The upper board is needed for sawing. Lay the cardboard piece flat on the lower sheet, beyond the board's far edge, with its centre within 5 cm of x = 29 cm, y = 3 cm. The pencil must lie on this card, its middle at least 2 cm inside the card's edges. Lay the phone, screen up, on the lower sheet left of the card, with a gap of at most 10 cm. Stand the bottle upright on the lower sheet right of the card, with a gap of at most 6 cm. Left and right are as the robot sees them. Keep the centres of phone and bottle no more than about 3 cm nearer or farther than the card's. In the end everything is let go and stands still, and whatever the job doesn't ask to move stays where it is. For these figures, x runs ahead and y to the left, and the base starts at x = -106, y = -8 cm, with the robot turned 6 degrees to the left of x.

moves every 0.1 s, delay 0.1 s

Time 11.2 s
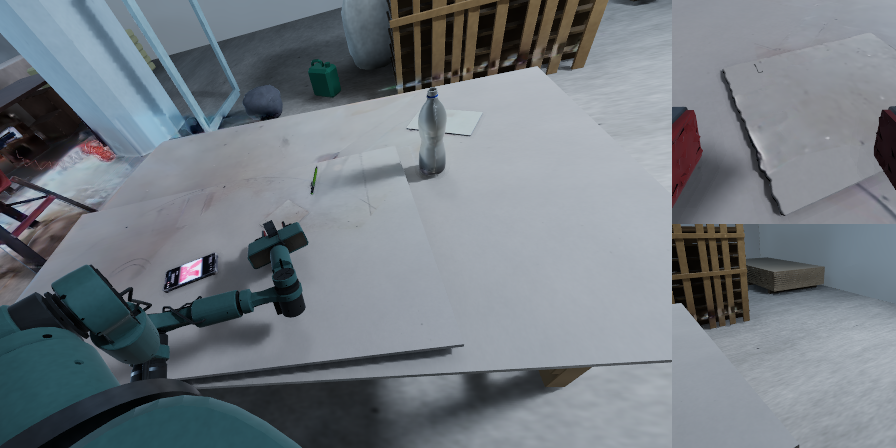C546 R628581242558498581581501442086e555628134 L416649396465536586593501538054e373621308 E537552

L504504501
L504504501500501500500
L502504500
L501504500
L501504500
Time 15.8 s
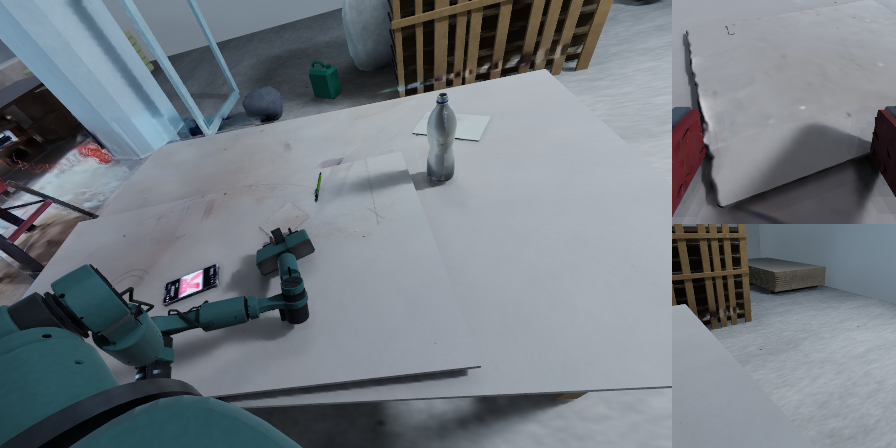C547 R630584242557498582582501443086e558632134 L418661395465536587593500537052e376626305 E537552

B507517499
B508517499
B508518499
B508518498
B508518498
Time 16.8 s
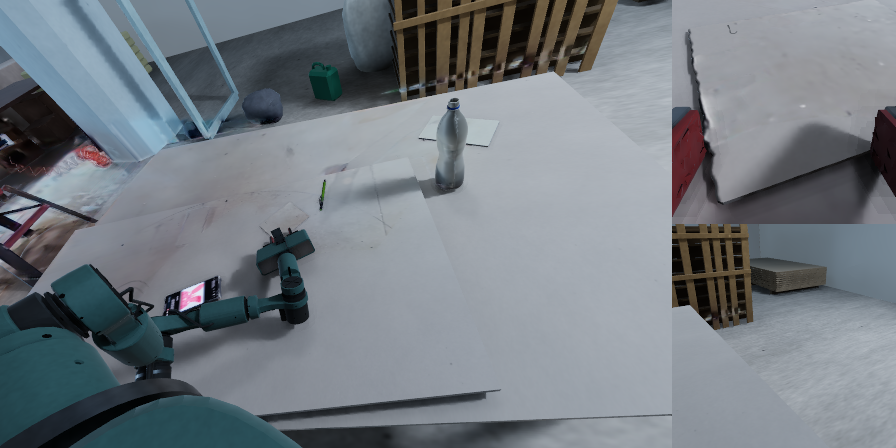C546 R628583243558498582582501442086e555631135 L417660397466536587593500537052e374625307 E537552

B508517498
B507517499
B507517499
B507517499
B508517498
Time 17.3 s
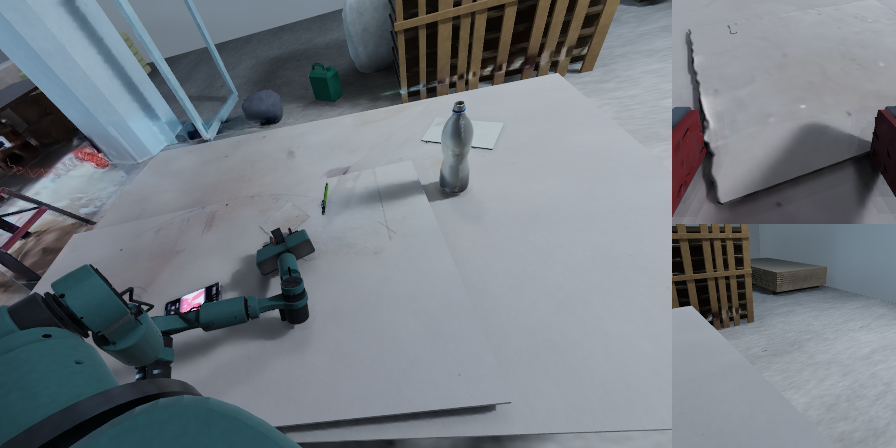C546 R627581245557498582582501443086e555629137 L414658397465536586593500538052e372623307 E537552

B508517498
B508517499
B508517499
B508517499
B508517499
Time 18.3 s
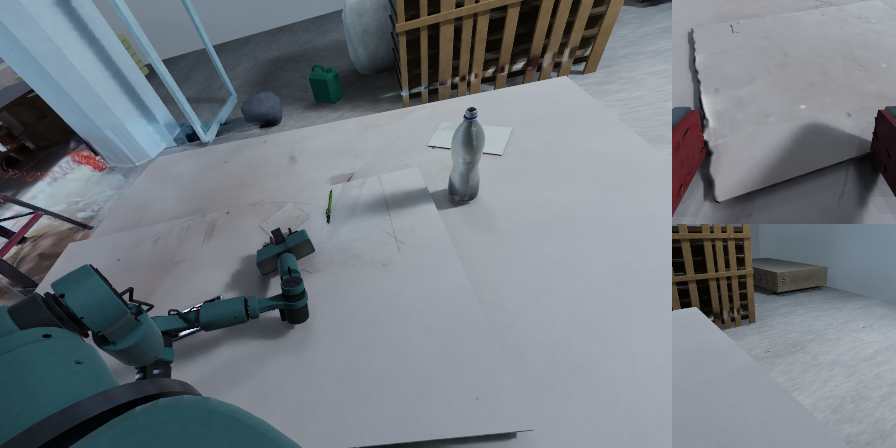C547 R632585247557498582582501443086e560632139 L419661399465536586593500538052e377627309 E537552

B507518499
B508518499
B508518499
B508517499
B508517498
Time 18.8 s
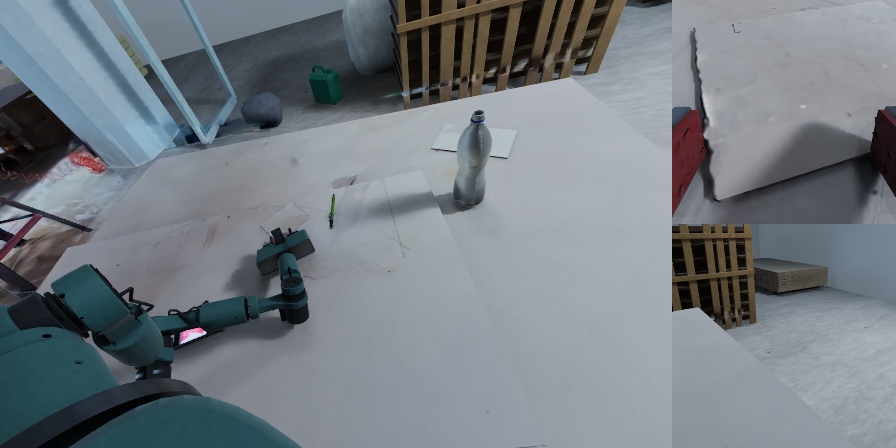C546 R625586243558498582582501442086e552633135 L414663396465536587593500537052e371628307 E537552

B508517498
B508517498
B508517499
B508517499
B508517499
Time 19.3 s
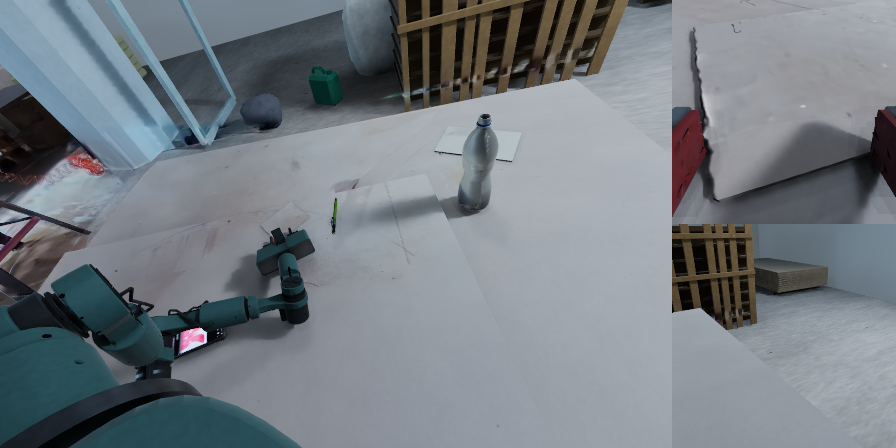C547 R627580244557498582582501443086e556627136 L414657395464536586592500538052e373622305 E537552

B508517499
B507517499
B507517498
B507517498
B508517499
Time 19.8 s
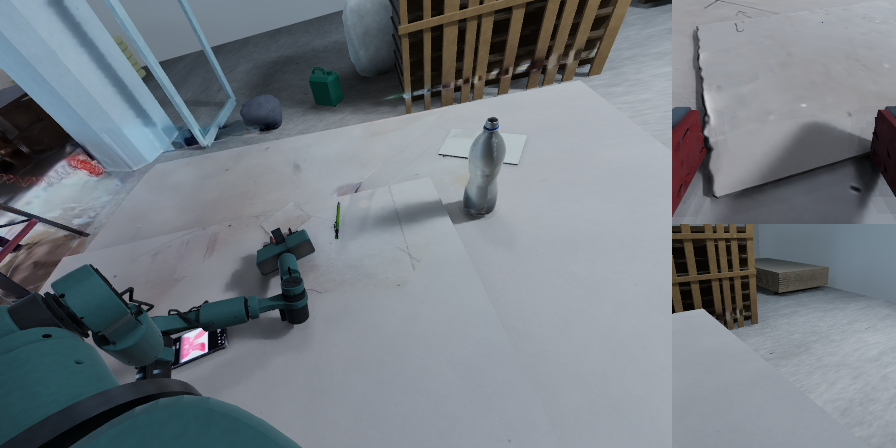C546 R630587247557498582582501443086e558634138 L417663398465536586593500538052e375629308 E537552

B508517499
B508517499
B508517498
B508517498
B508517499
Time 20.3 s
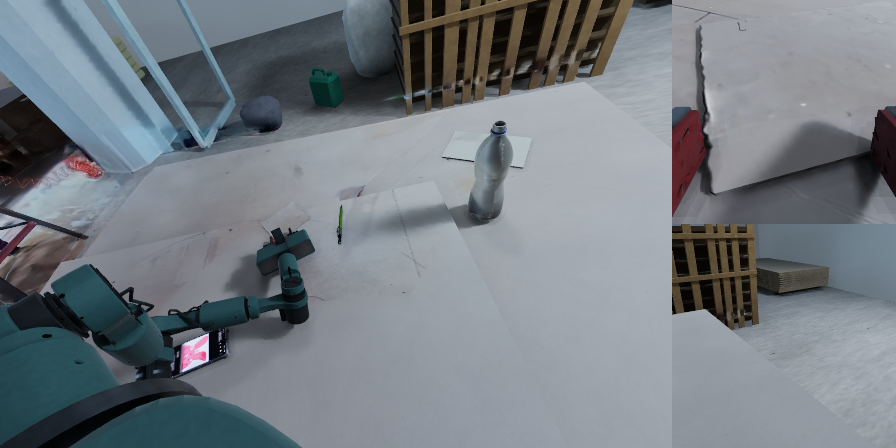C546 R630584241557498582582501443086e558631133 L418660394465536587593500537052e376626304 E537552

B508517499
B508517499
B507517498
B507518498
B507518499
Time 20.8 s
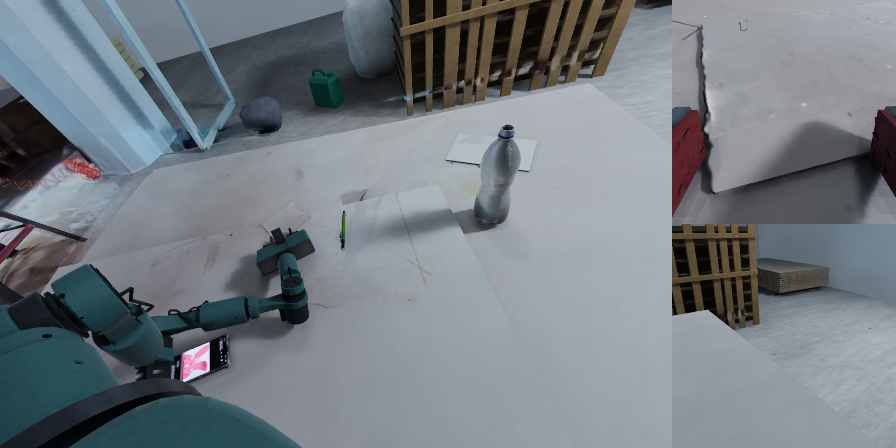C546 R630582244557498582582501443086e558630136 L418659396465536586593500538052e376624306 E537552

B508517499
B508517499
B508517499
B508517498
B508517498
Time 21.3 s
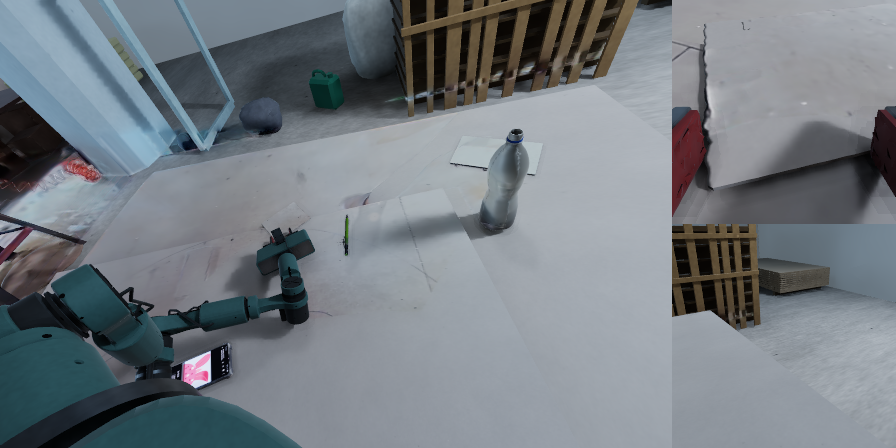C547 R630583244557498582582501443086e558631136 L418660396465536587593500537052e376626307 E537552

B506513499
B503508499
hold
hold
hold
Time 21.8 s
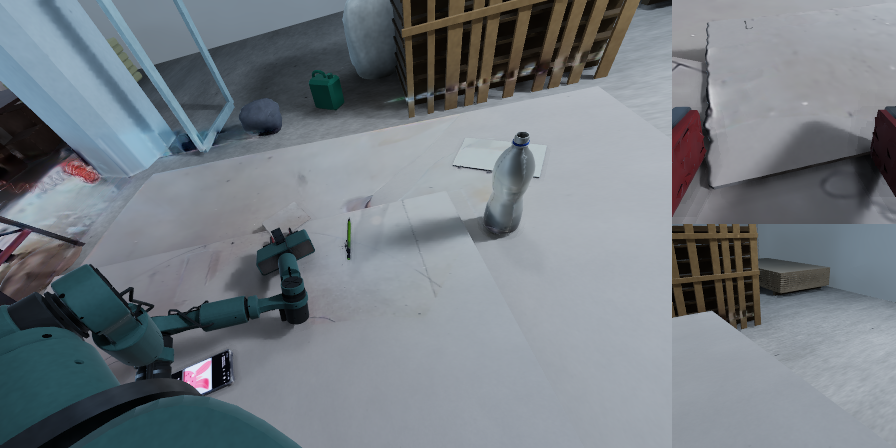C546 R630579242558498582582501442086e558627135 L420656396466536587593500537052e377621307 E537552

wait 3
L500501503
L499501505
L499500506499500500494
L499500506499500500494
L499501506500500500491
L499501507500500500493
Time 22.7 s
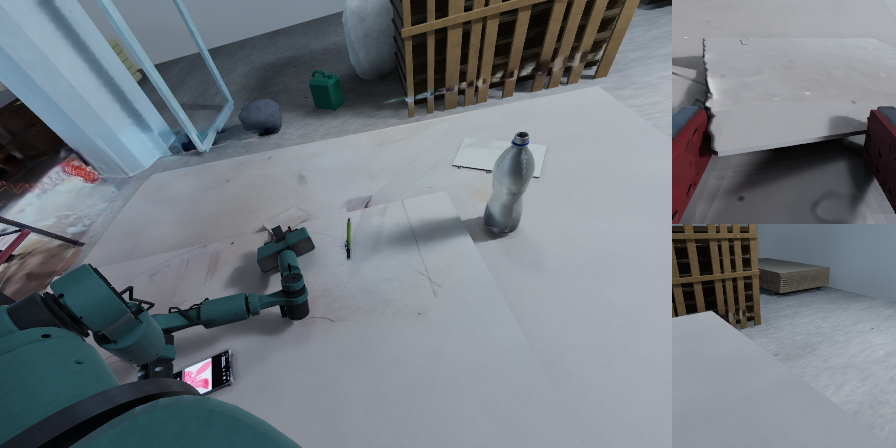C546 R630579242558498582582501442086e558627135 L419656398466537587593500537046e377621308 E537552

L499501507500500500490
L498500506500500500492
L498500506500500500490
L499501506500500500493
L499501506500500500491
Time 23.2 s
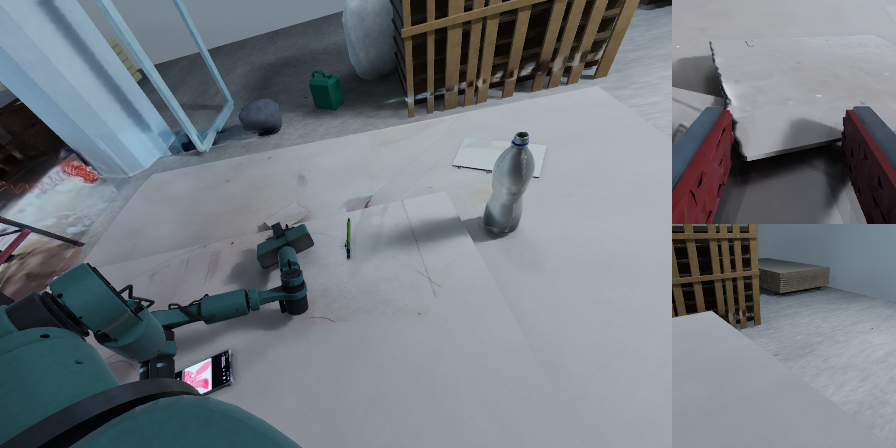C546 R630579242558498582582501442086e558627135 L419656402466536587593500537032e377620309 E537552

L498501506499500500493
L499501506499500500490
L499501506500500500492
L498501506499500500491
L498501506498500499493
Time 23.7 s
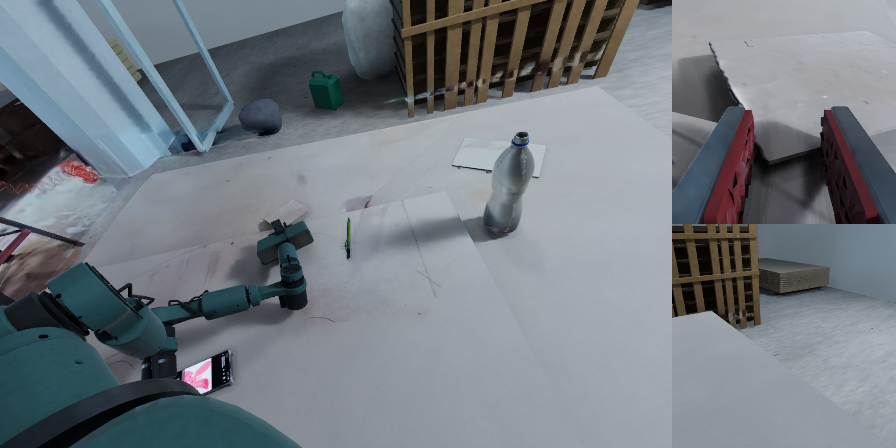C546 R630579242558498582582501442086e558627135 L418656405466536587593500537018e377620311 E537552

L499503507498500499500
L499504507497500499500
L499504506496500498500
L500500500500500500500 B500500500
L500500500500500500500
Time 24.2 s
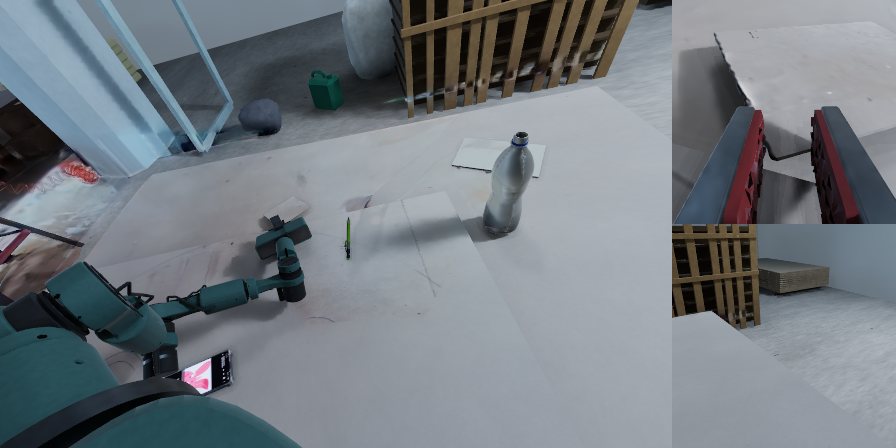C546 R630579242558498582582501442086e558627135 L417656408466539586593501537014e377619312 E537552

L502505498
L501500496
L500501498
hold
hold
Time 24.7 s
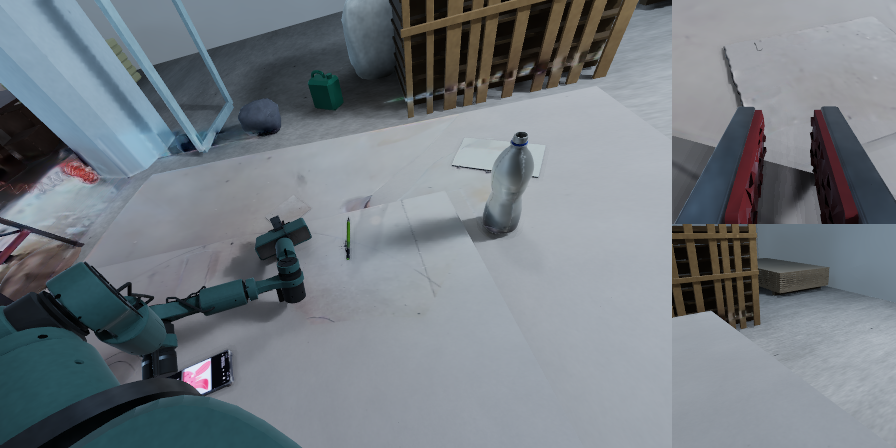C546 R630579242558498582582501442086e558627135 L417656407466540585593501536014e377619312 E537552

L500495499500500500486
L500490500500500500486
L500488500500500500533
L500488500500500500534
L500488500500500500523
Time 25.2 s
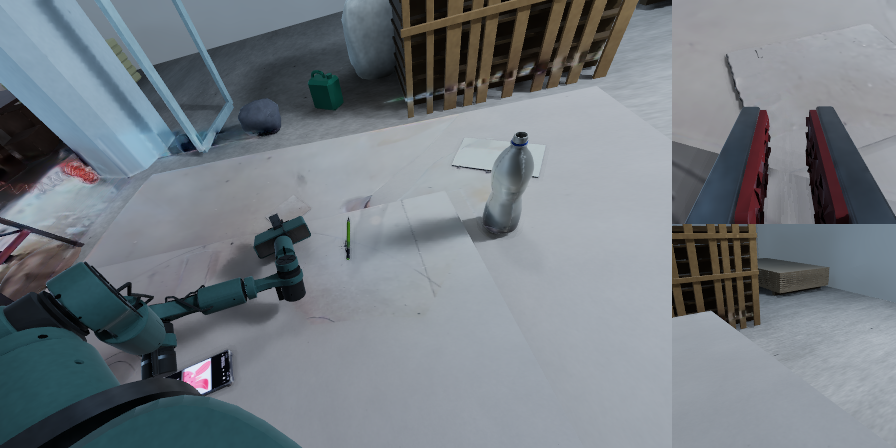C546 R630579242558498582582501442086e558627135 L418653406466541585593501536020e376618312 E537552

L500488501500500500505
L500488501
L500488500
L500488500
L500488500
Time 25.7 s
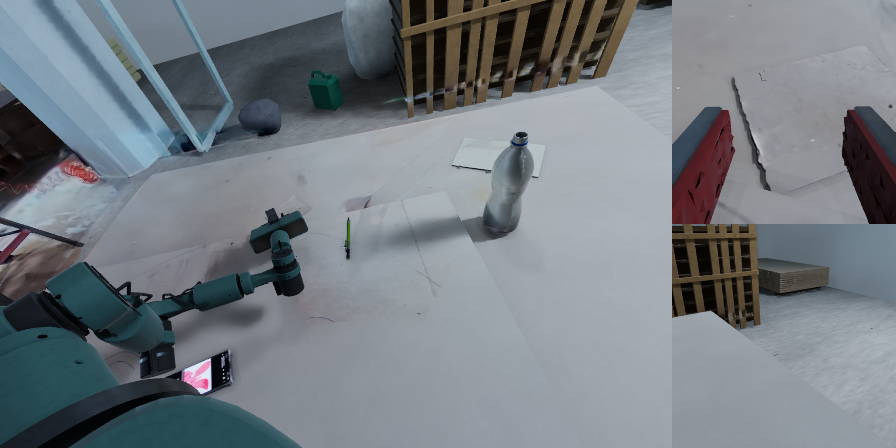C546 R630579242558498582582501442086e558627135 L417647406466541585593501536034e376617313 E537552

L500488501
L500488501
L500493500
hold
hold
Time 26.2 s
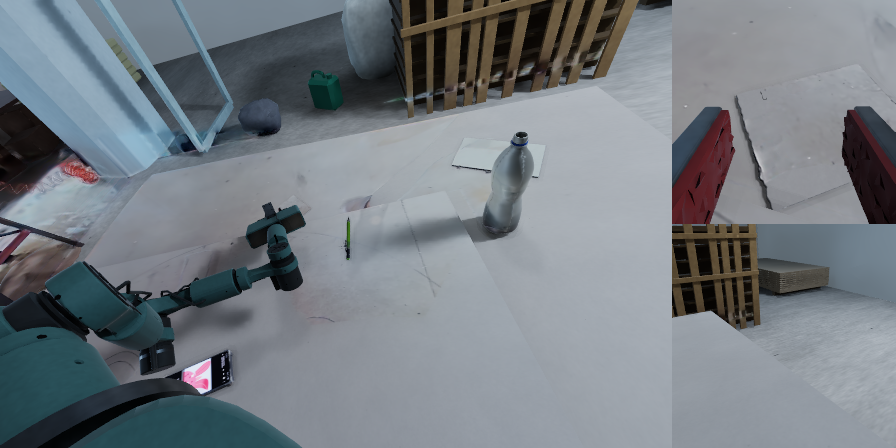C546 R630579242558498582582501442086e558627135 L418642406467541585593501536034e376617314 E537552

hold
L502501500499499500500e503501501
L507506500494499499500e512504502
L516512499487499498500e523507505
L528516496482499497500e536509508
L542516492478502495500e545508510
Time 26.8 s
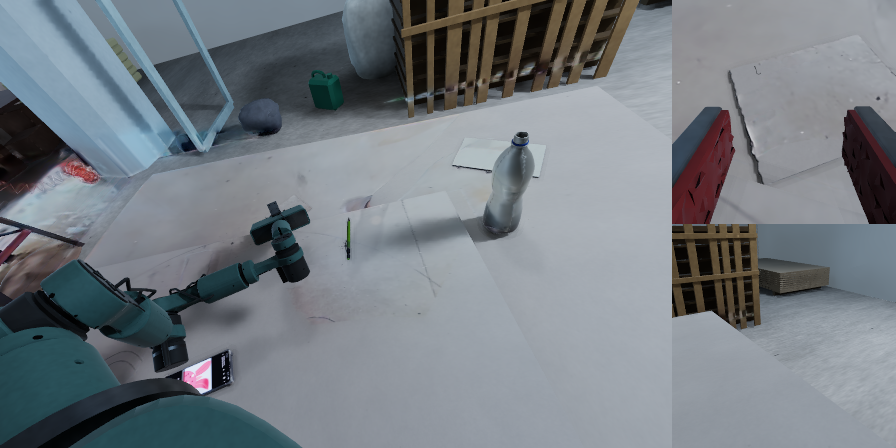C546 R630579242558498582582501442086e558627135 L422646406466552578593506537034e383618316 E537552

L557513488475507493500e552506512
L569507484475511492500e555501513
L576499480476515491500e556497513
L577491477479518491500e553493511
L570486477483518491500e545491509
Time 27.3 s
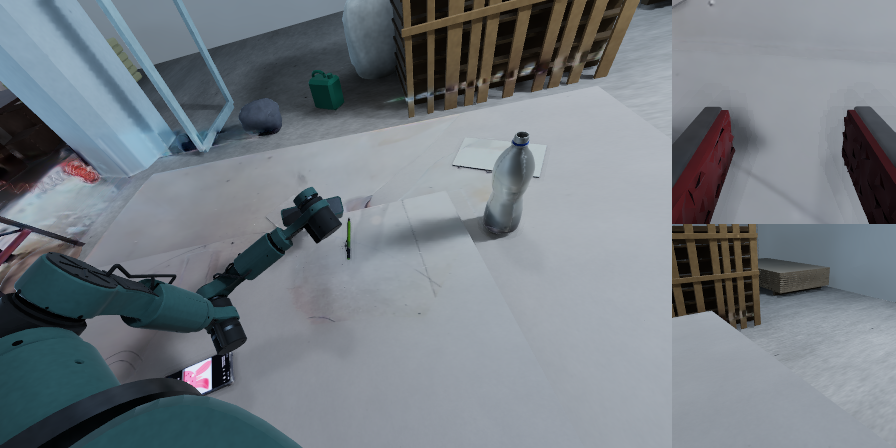C546 R630579242558498582582501442086e558627135 L454650397486584552599508515034e408620322 E537552

L555485481488515493500e535491507
L534489488493510495500e521494504
L514495496497504498500e508497502
L502499500
hold
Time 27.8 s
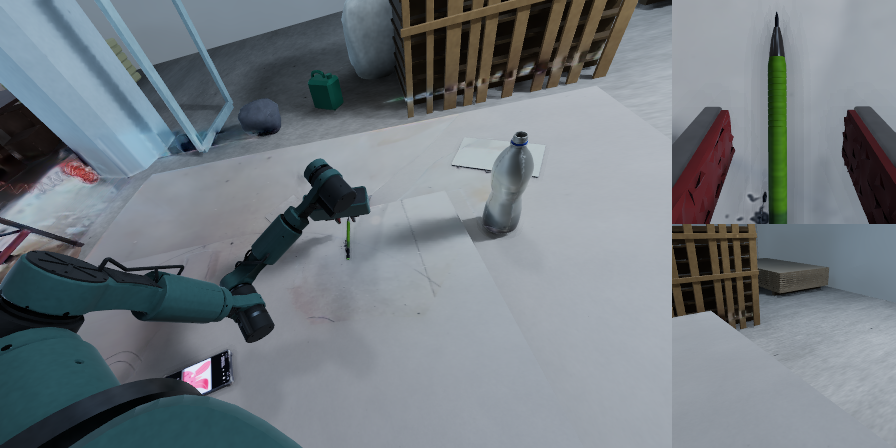C546 R630579242558498582582501442086e558627135 L474646390502592538600500495034e422617324 E537552

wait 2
L499504497
L498508495500499500500
L497511495
L498511496500499500500
L499511498
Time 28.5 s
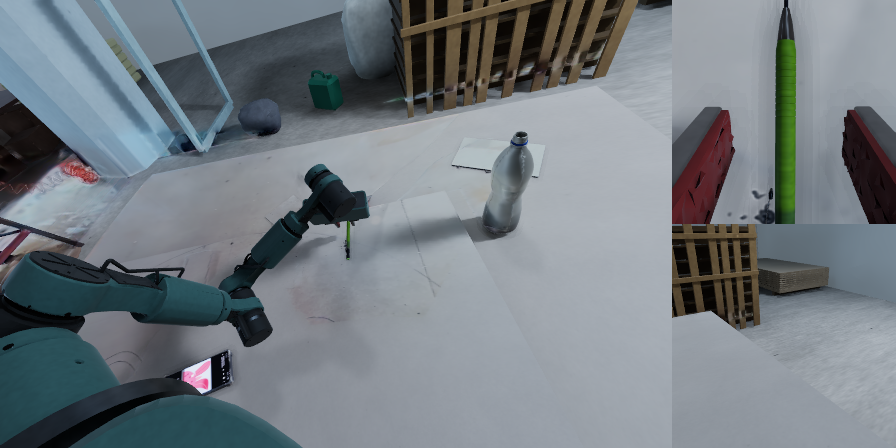C546 R630579242558498582582501442086e558627135 L473649389501592538600500497034e421618323 E537552

L499512499
L499512500
L500512500
L500510500
L500509500
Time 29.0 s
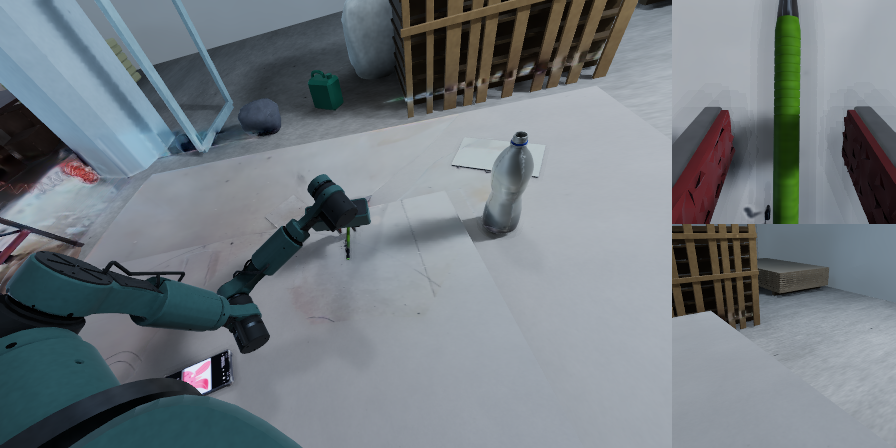C546 R630579242558498582582501442086e558627135 L473654388501592538600500497034e419620320 E537552

L500507500
L499506499
L500503500500500500466
L500501500500500500466
L500500500500500500480
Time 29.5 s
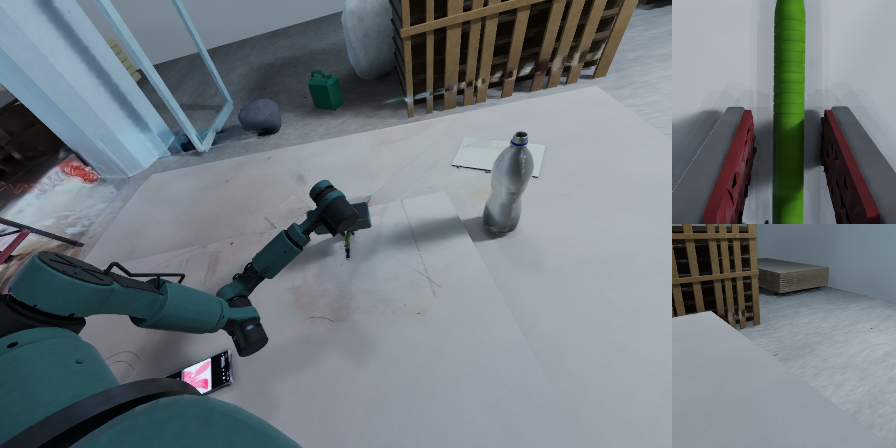C546 R630579242558498582582501442086e558627135 L473657388501592538600500497014e418621319 E537552

L500500500500500500492
L500500500500500500492
L500500500500500500492
L500495500
L500490500
L500488500
L500488500
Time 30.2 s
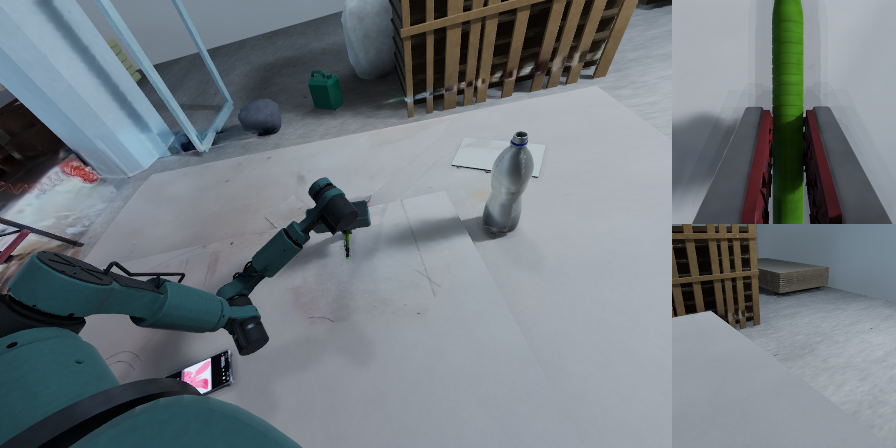C546 R630579242558498582582501442086e558627135 L472655388501592538600500497009e419620320 E537552

L500488500
L501488500
L501488500
L500488500
L500488500
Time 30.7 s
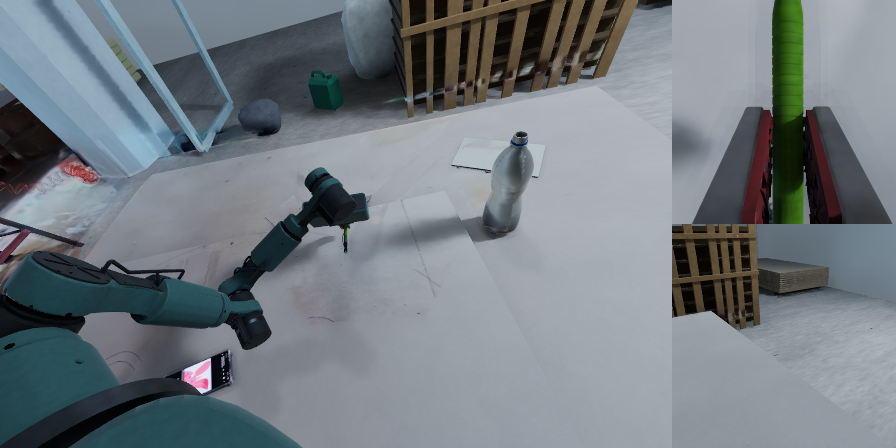C546 R630579242558498582582501442086e558627135 L472649388501592538600500497009e420619322 E537552

L500488500
L500488501
L501488501
L501493500
L500498500
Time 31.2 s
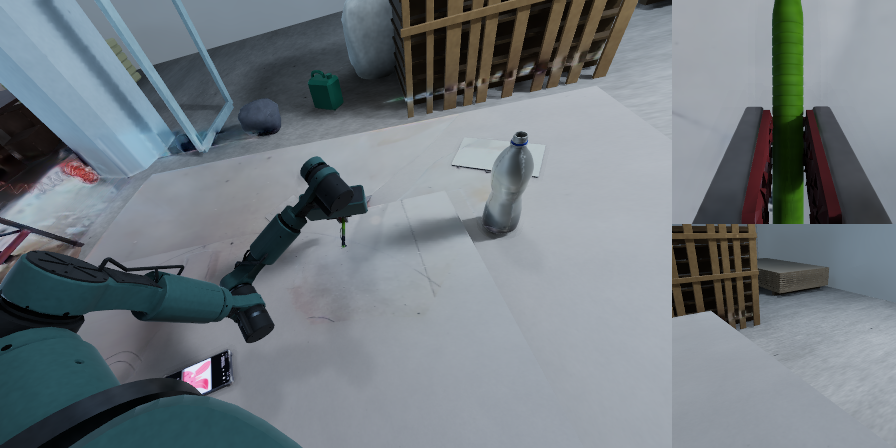C546 R630579242558498582582501442086e558627135 L472643388501592539600500497009e422617324 E537552

hold
hold
L497502503500501501492e497500501
L488509513499504502492e488498506
L476517525497508504492e477494512
L461521537496510505492e467490517
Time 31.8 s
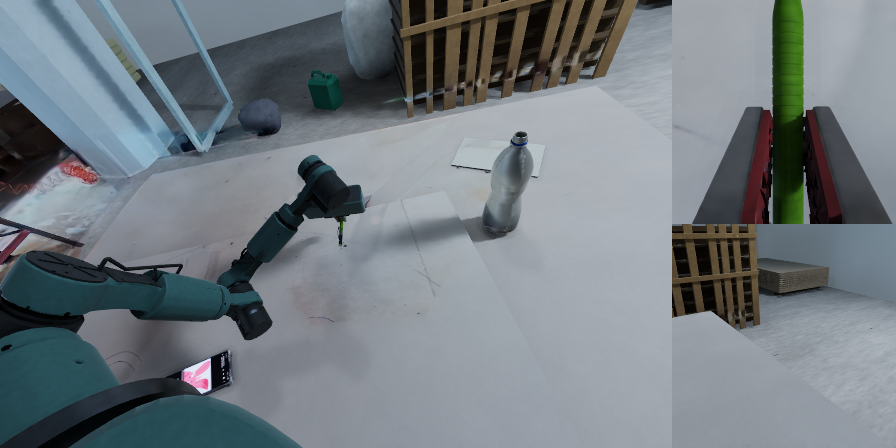C546 R630579242558498582582501442086e558627135 L469645392501593537600502492009e418616326 E537552

L450521544496510503492e459485519
L441516550497510501492e455481520
L435508552498509500492e454477519
L434499551500506498492e456474517
L437490548503504496492e460474513
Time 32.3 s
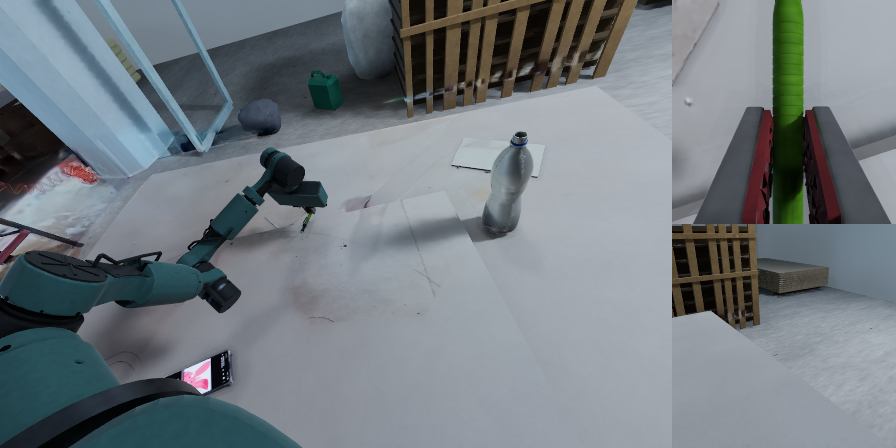C547 R630583243557498582582501443086e558630134 L438657414504595531596505474008e396611333 E537552

L444484542504503495492e466477509
L456484533504502496492e475481506
L473488520503500497492e485488503
L490494508e493496501
L499499501
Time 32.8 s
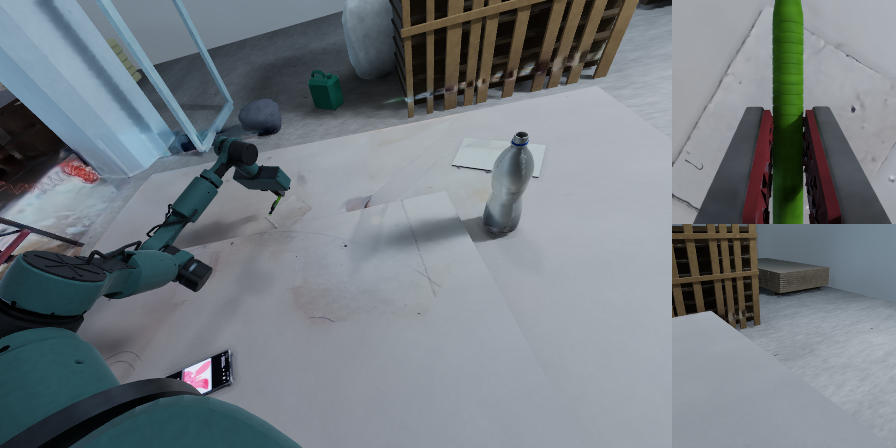C546 R630579242558498582582501442086e558627135 L418647433511592536595500470008e384597340 E537552

hold
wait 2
L501505500
L502510499
L502512498
L502512498
